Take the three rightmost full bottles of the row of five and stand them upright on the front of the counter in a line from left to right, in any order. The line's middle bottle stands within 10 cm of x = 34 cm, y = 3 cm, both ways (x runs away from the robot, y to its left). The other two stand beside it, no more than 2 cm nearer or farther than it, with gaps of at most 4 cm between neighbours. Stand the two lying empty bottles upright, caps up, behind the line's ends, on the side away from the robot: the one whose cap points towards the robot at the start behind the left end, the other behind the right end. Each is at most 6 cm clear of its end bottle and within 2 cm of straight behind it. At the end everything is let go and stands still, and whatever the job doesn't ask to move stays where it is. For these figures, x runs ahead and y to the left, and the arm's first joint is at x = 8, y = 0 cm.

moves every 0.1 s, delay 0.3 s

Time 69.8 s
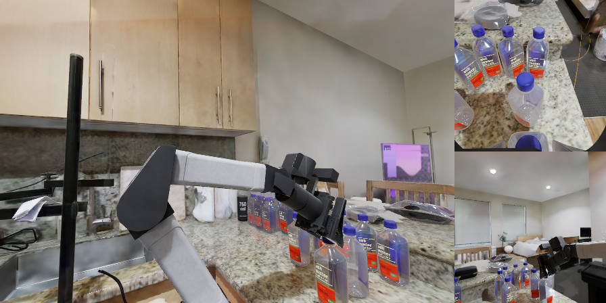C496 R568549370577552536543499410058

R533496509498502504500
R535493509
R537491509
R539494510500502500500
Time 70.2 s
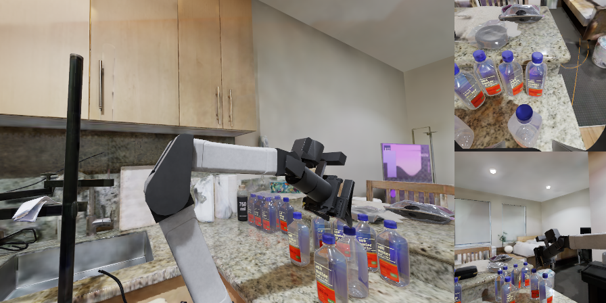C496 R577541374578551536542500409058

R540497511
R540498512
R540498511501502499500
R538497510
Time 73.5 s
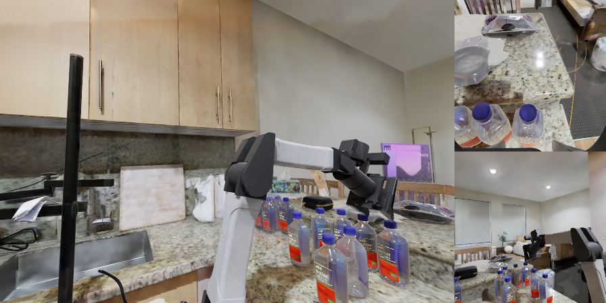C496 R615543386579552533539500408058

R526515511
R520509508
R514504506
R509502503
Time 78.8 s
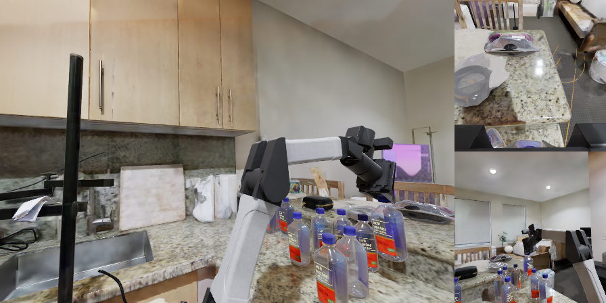C496 R621528388581547535542495409027

R457532541498484509490
R457536539498485509490
R459530535499487507490
R457522529500488504490
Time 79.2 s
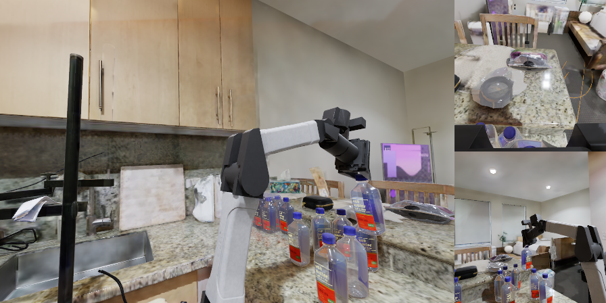C496 R608516394580540545551494414027

R454516523501488503490
R458513517502490502490
R458516510501490502490
R459521506499490503490
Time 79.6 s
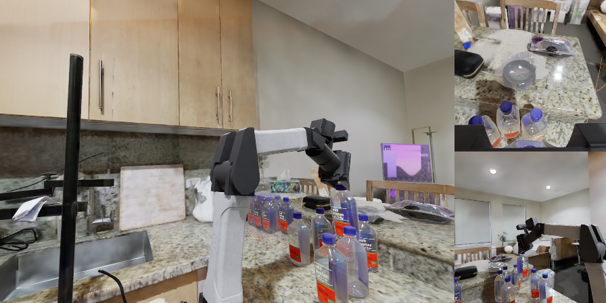C496 R596524402572547551560495420027

R456528503497490504490
R454532504496489505490
R452535504496488505490
R455535504496488505490
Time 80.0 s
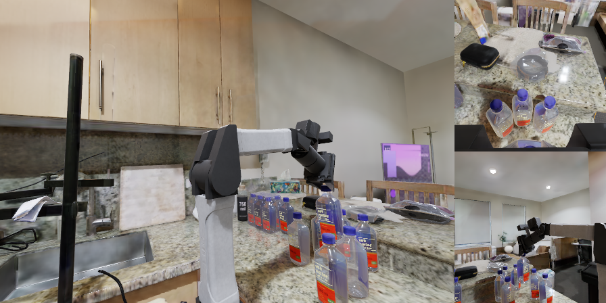C496 R584525401570546555564495424027

R456536510497488505490
R457536516497488505490
R457537521498488505490
R458539524499489505490
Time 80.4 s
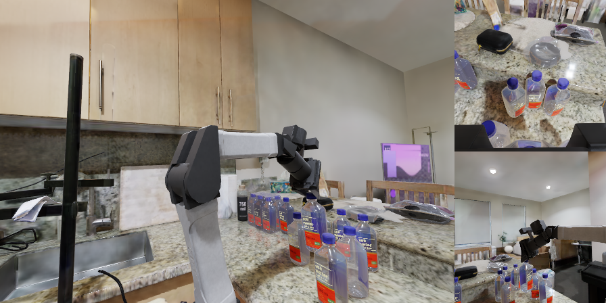C496 R570530399565549559569495428027

R461540523500491505490
R466538522500493505490
R477531517500496505490
R485530513500499504490
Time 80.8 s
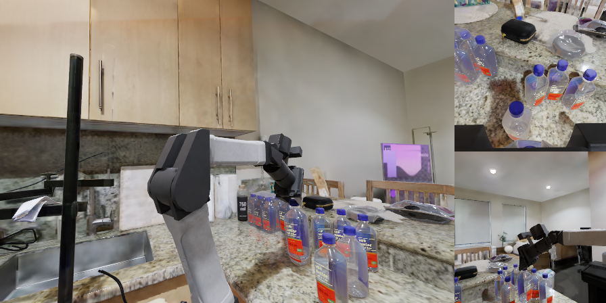C496 R557536404556550566578495437027

R489530510500500503490
R489532509
R488532509498499503490
R490528508498499503490
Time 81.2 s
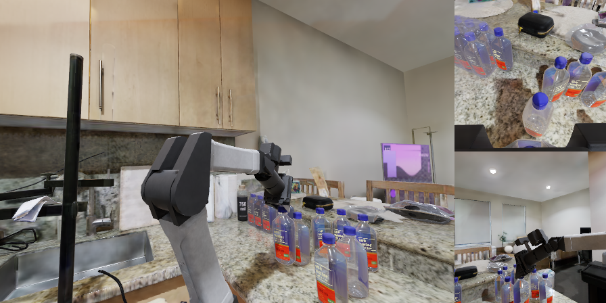C496 R549542408552550569581498441027

R493526506498499503490
R495525504499499503490
R495527503498499503490
R494529503498499503490
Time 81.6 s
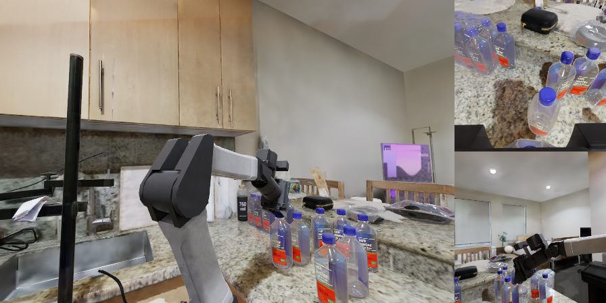C496 R547546410551550570581498442027

R494529503497499504490
R494527503498499503490
R494523503498499503490
R494521503498499503490
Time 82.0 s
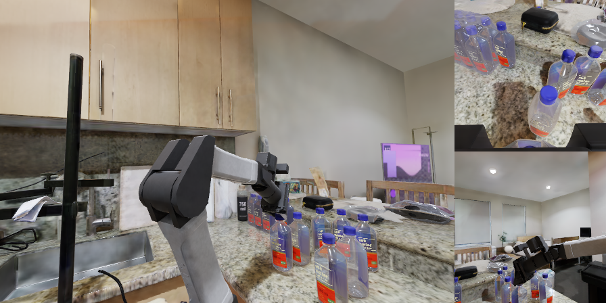C496 R547548410551549570581498442027

R494520502497499503490
R494519502497499504490
R494520502497499504490
R494519502497499504490
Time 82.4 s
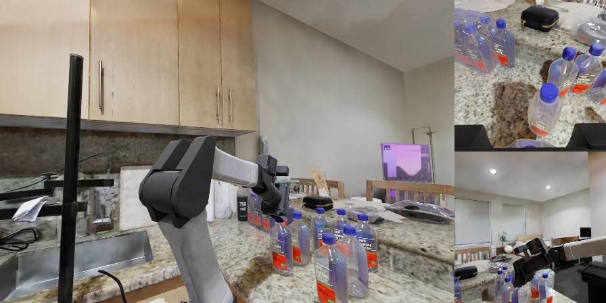C496 R547550410552549570581498442027

R495516501497499503490
R498511501498500502490
R499509500
R499509500498500502490
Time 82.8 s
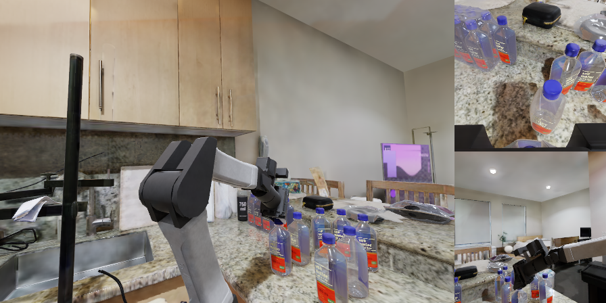C496 R546552411551550570582499442027

R499510499497500502490
R499509499497500502490
R499509499497500502490
R499509498497500502490
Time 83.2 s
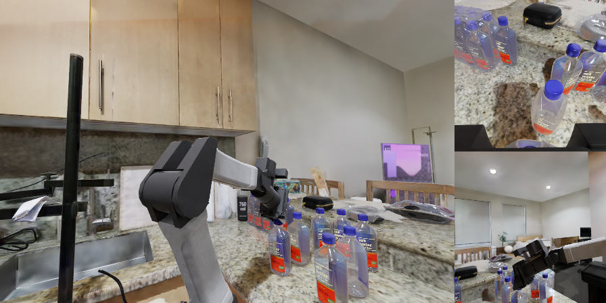C496 R546552411551549571582499442027

R498509498497500502490
R498509497497500502490
R498509497497500502490
R498508497497500502490
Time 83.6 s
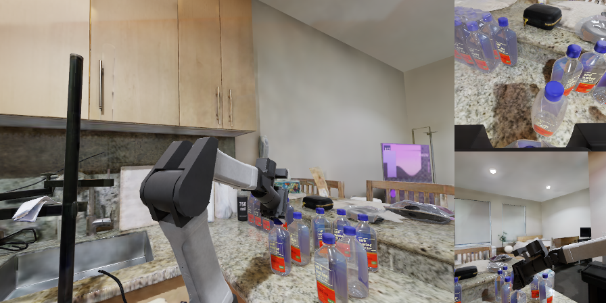C496 R546552412551549571582499442027

R498508497497500502490
R498508497497500502490
R498508497497500502490
R498508496497500502490
R498508496497500502490
R497508496497500502490
R497507496497500502490
R498507496497500502532
R498507496497500502533
R498507496497500502531
R498501498499500501510
R500493501
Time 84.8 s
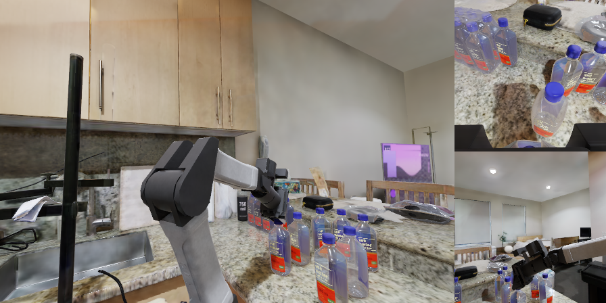C496 R547553412551550570581499442038

R501490502503500498500
R502490503504500498500
R502490503504500498500
R500479499503500498500
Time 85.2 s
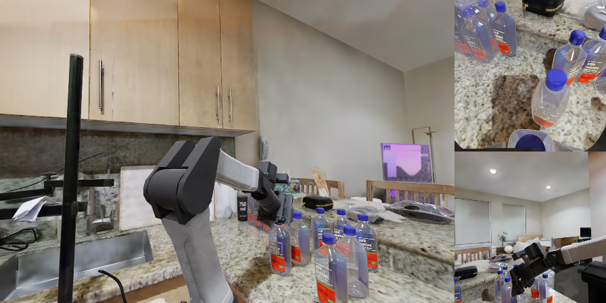C496 R546557410549555568581500442059

R498469495503500498500
R506461492503502498500
R516455492504504497500
R530462493503506498500
R540474491501508499500
R541486493499508501500
R540496496497506502500
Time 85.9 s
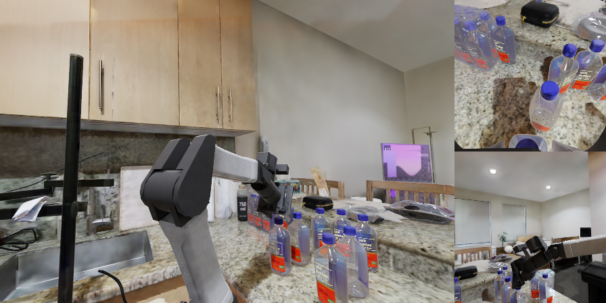C496 R548547409552552568580500440059

R540499498497505502500
R541496498498505501500
R544495499499505500500
R545495499499505500500
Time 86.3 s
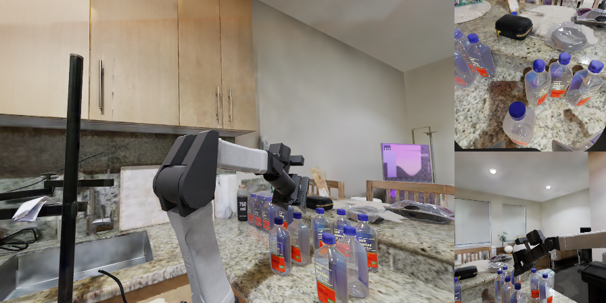C496 R561542407560551562572500431059

R544495499499505500500
R545497498500505500500
R546498498500505500500
R545499497500505500500
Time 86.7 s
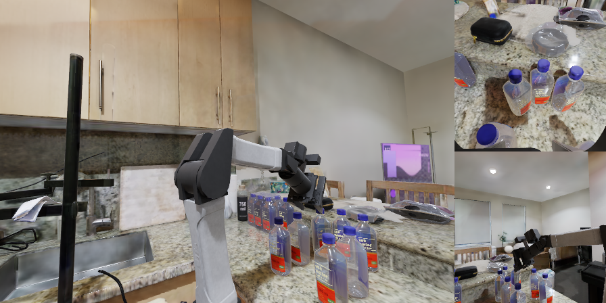C496 R575542406565552555565500424059

R545499498500505499500
R541499498500505499500
R537499498500504499500
R533499497500504499500
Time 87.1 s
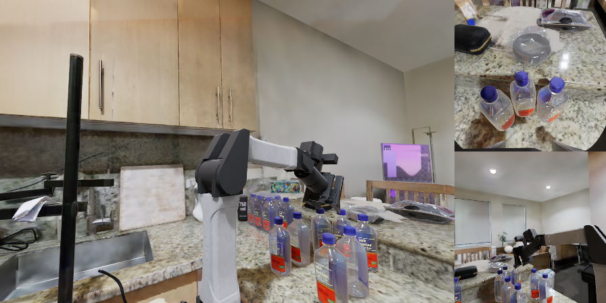C496 R588542404569553550559500419059

R526499496500503499500
R522499496500503499500
R520500496
R520500496500503500500
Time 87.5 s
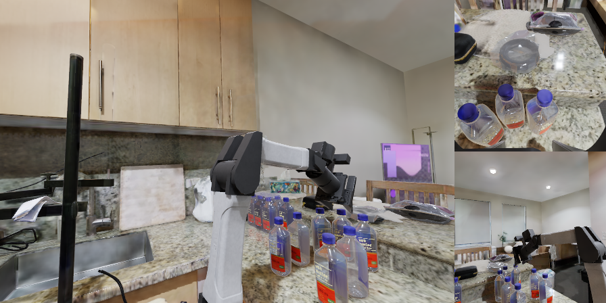C496 R598542404571552547555500417059

R520500496
R519501496500503500500
R517502496
R517503495499503500500
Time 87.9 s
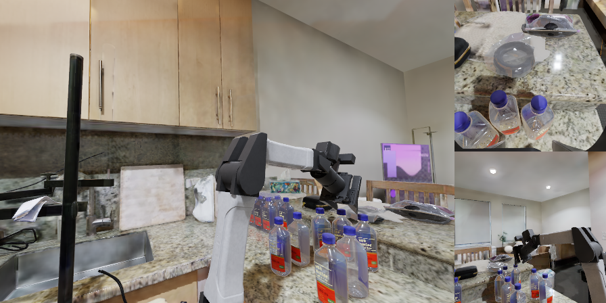C496 R602542404572552546554500416059

R515502495
R513502495
R511501495
R510501495
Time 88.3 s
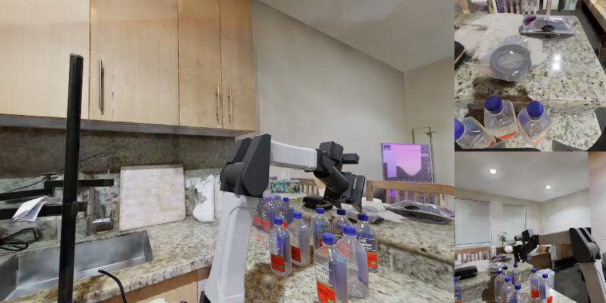C496 R605542404573551545553500415059

R510502494
R509503494
R508503495
R505502497
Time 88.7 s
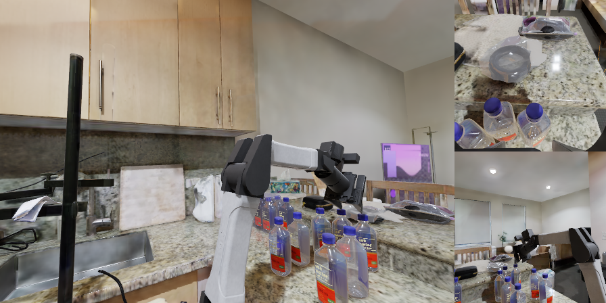C496 R605542404573551545552500415059

R502500499
hold
hold
hold
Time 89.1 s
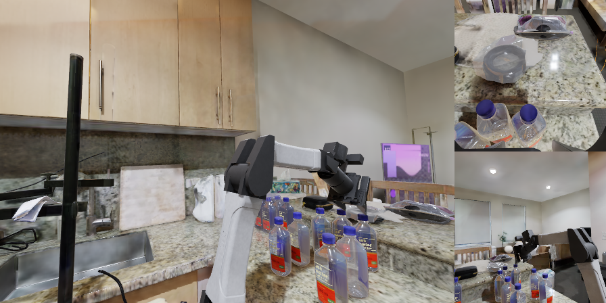C496 R607542403574552543551500414059

R507505504
R515510509
R523517514
R528521517
R528519517
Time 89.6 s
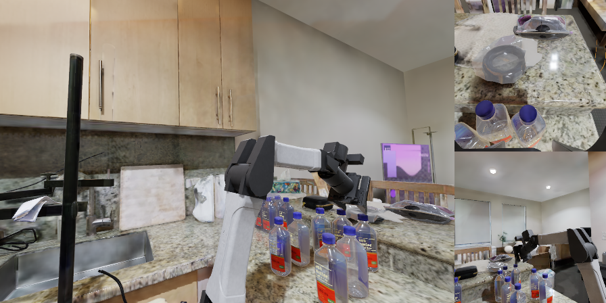C496 R608543403574552543551499414059

R528512517502500498500
R523503514503500496500
R518498511503500496500
R513496508503500496500
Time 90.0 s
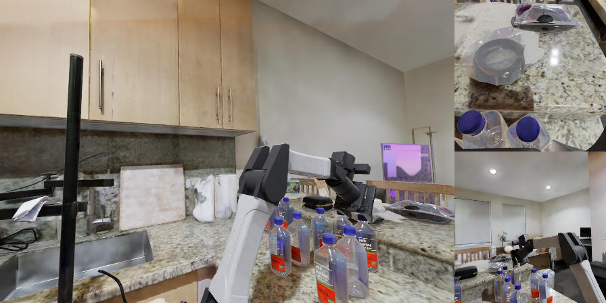C496 R616552408572556542551499414059

R511495507503500496500
R509496506502500496500
R508497505502500497500
R508496505502500497500
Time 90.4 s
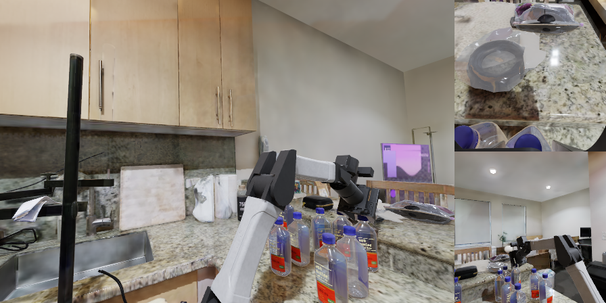C496 R620554410572555542551499414059

R507495504502500497500
R505496503502500497500
R504497503502500497500
R504497503502500497460
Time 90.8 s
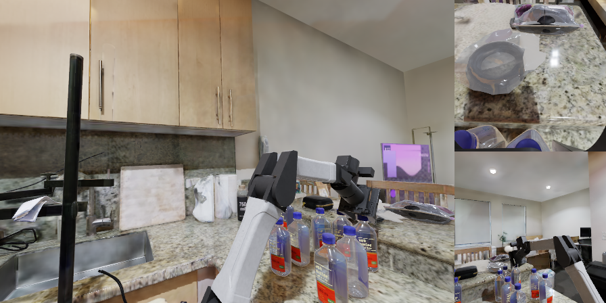C496 R621554411572555542551499414059

R504498503502500498460
R502500502501500499460
R501501501500500499474
R501501501500500499475
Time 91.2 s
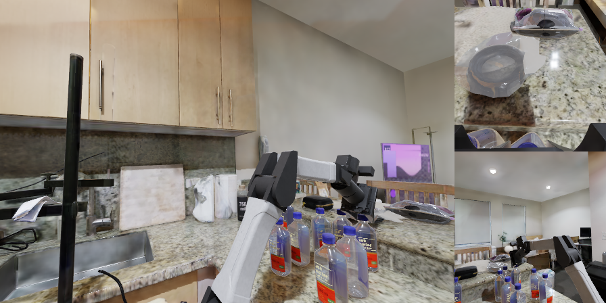C496 R622553411573553543551499414036

R501501501500500499475
R501496501
R501490501
R501481500
R501473500
R500469500
R499464499
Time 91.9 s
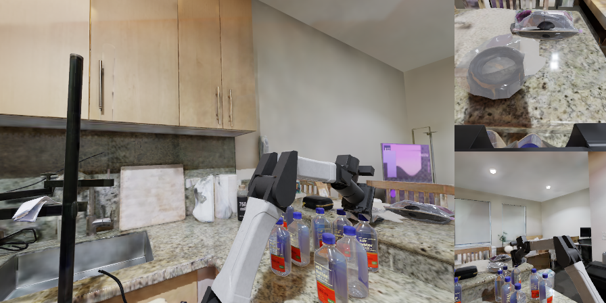C496 R622552411573553543551499414026

R498464499502500497490
R498465499503499496490
R500464500504499494490
R501464501504499494490
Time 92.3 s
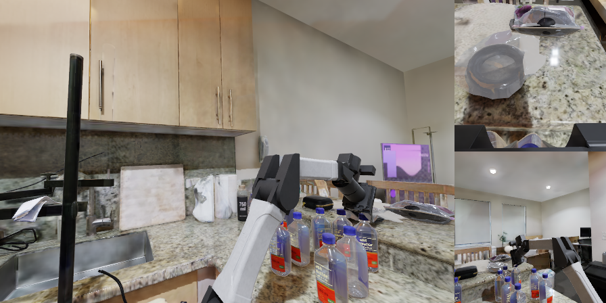C496 R622552411571557541550499414026

R501464501504499494490
R501464501504499494490
R502466502504499493490
R503470502504500493490
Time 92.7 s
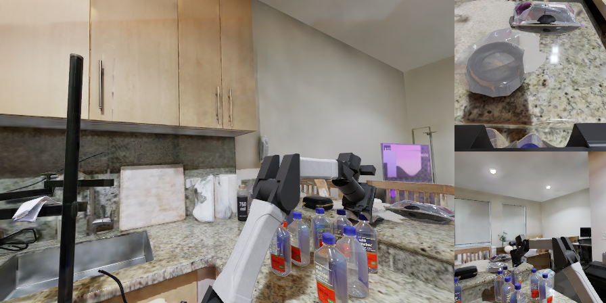C496 R622552411570558541550499414026

R502477502504500495490
R501481501503500496490
R501482501503500496490
R500484501502500496490
